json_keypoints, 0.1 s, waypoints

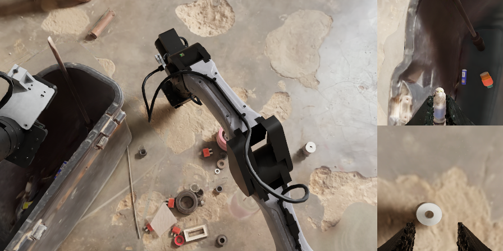R 490 -66 31, 13 5 -99, 31 -95 0, 39. L 365 230 333, 49 7 -87, -55 -75 -37, 13. Camera 130 -11 877, 31 -6 -95, -20 -98 0
{"right": {"points": [474.2, -71.6, 150.1, 481.1, -38.0, 31.4, 499.6, -93.9, 31.2]}, "left": {"points": [306.4, 222.1, 436.9, 356.1, 218.0, 326.5, 374.1, 242.7, 338.6]}}

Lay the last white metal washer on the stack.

{"right": {"points": [473.4, -65.0, 135.1, 479.3, -30.8, 16.4, 499.0, -87.6, 16.2]}, "left": {"points": [302.2, 223.3, 441.7, 360.0, 223.5, 336.0, 370.6, 238.6, 343.8]}}
